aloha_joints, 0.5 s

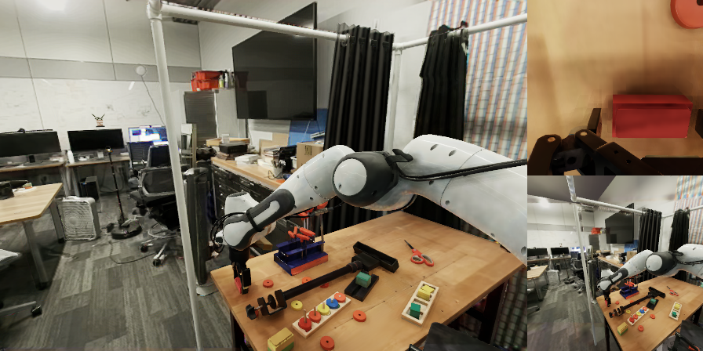R joints -15 70 20 -62 -23 129 -61, 752 -33 6, 0 0 -100, -93 37 0, 82. Camera 125 468 606, 69 -69 -24, -71 -70 -2
[-0.269, 1.227, 0.352, -1.085, -0.402, 2.250, -1.073, 0.99]

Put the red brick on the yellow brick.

[-0.272, 1.219, 0.353, -1.089, -0.400, 2.239, -1.074, 0.29]
